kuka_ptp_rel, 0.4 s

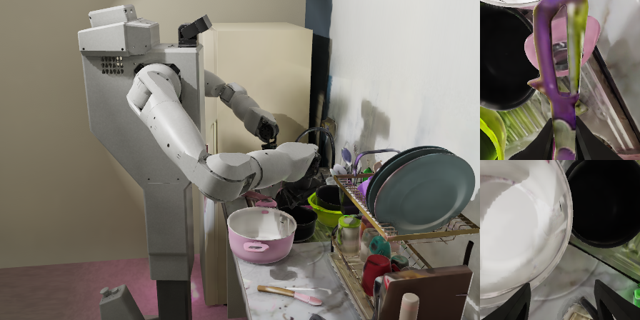R joints -57 -56 78 108 1 -6 70, 474 -128 191, -12 36 -93, 77 62 14, 54. L joints 53 55 -81 -123 -12 44 67, 390 99 168, 4 -17 -98, -92 37 -10, 18. Torso joints -62. Base. Head 0 62. Camera 309 -1657 906, -2 94 -34, 100 2 0

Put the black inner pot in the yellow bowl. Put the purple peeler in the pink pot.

R: PTP_REL {A1 0.05, A2 -4.09, A3 0.49, A4 -0.11, A5 -0.28, A6 9.16, A7 3.16}
R: GRIP(55.5)
L: PTP_REL {A1 1.81, A2 -6.55, A3 -1.46, A4 1.61, A5 -3.49, A6 1.89, A7 4.63}
L: GRIP(0.0)
SET_base({forward 0.0, left -0.1, turn_left -0.02})
